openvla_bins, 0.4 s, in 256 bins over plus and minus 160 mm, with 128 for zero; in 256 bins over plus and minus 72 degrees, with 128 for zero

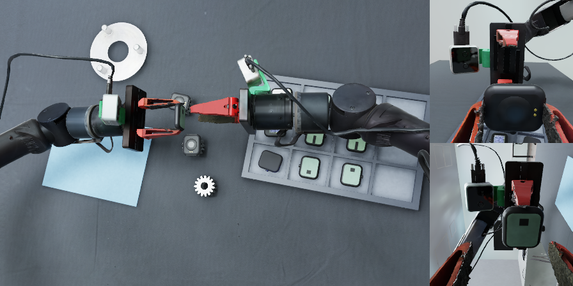R -17 -43 687, -98 0 21, 21 15 97, 54. L -68 -42 714, 94 -3 -34, -3 99 -15, 43. Camera 852, -21 -15 -97

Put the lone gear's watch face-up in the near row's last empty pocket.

119 129 136 128 128 128 148 128 127 128 128 128 128 81
